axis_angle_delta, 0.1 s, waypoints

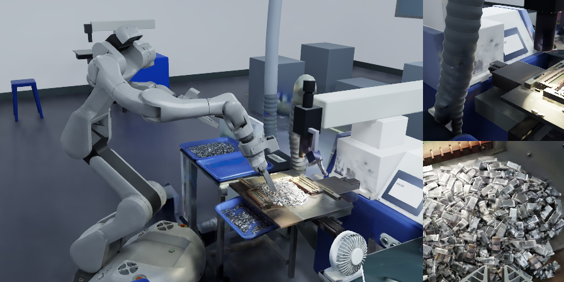R 682 -93 53, 39 22 -89, 48 -88 0, 9. L 348 261 191, 94 0 -33, 0 -100 -1, 119. Camera 955 -1619 811, -31 89 -34, 94 33 0

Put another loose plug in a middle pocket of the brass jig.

right position: 0.8 0.4 0.5; rotation: 0.00 0.00 -1.00 2.0; gripper: 0.9
